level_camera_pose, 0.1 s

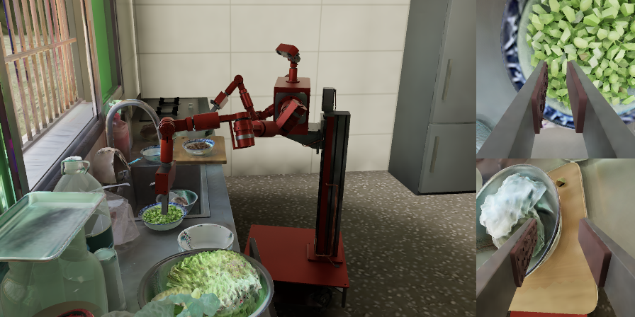R -185 641 2493, -62 73 -28, 4 39 92, 35. L -266 697 1365, -8 100 -5, 2 5 100, 15. Base. Head 31 46. Camera 784, 0 34 94, 100 0 0
R454660873438573472504539592035 L433674591492600495502505600015 B500500500 E500500

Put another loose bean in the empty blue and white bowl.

R454660873437573472504539592034 L434677591492600494502506600015 E500499
